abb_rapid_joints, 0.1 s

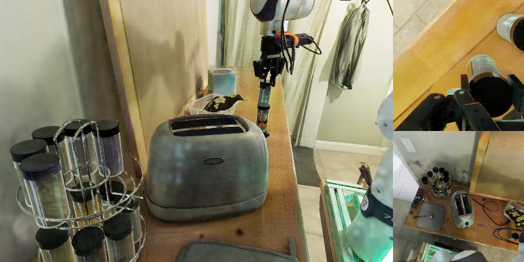R joints -43 2 -12 -124 -1 125 -13, 309 -441 143, 1 1 -100, 64 77 1, 44. Camera 269 532 422, 27 -85 -44, -95 -30 -1
MoveAbsJ [-42.6,2.1,-12.4,-123.9,-1.0,125.3,-13.4], vmax, fine, tool0;
g_MoveTo 44.0;

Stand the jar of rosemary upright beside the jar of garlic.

MoveAbsJ [-42.7,6.6,-12.3,-126.4,-0.5,132.1,-13.8], vmax, fine, tool0;
g_MoveTo 3.8;
